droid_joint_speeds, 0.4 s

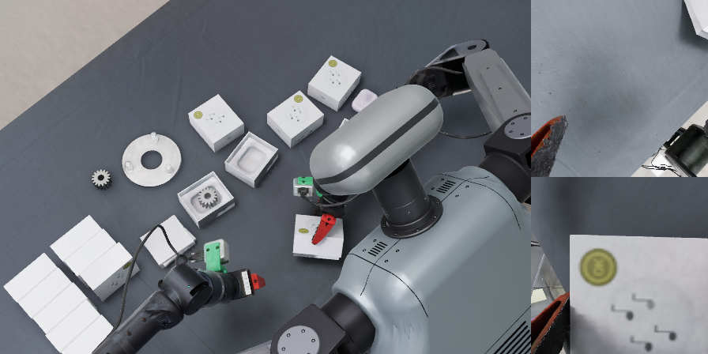R joints 4 141 -47 -31 -49 54, 226 -17 61, -14 69 -71, 53 -56 -64, 88. L joints -21 112 -28 19 63 -53, 218 204 132, -2 -42 -91, -51 -77 37, 91. Camera -81 399 1390, 32 -28 -90, -66 -75 0

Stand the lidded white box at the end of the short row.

[-0.08, -0.11, 0.01, -0.08, 0.18, 0.14, 0.50, 0.00, 0.00, 0.00, 0.00, 0.00, 0.00, 0.00]
